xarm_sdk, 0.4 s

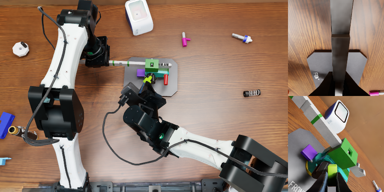R 335 28 135, 94 1 -34, 27 -62 73, 10. L 431 167 121, -1 -24 -97, 100 -7 0, 10. Camera 49 44 896, 31 -1 -95, -2 -100 0
right.set_servo_cartesian([334.8, 27.7, 134.6, 115.1, -36.1, 75.1])
right.set_gripper_position(87)
left.set_servo_cartesian([431.1, 167.1, 120.6, 179.8, 14.2, 85.8])
left.set_gripper_position(85)

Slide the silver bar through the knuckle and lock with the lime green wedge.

right.set_servo_cartesian([334.7, 27.6, 134.7, 115.1, -36.1, 75.1])
right.set_gripper_position(0)
left.set_servo_cartesian([429.7, 152.7, 119.7, 179.9, 14.2, 85.9])
left.set_gripper_position(0)
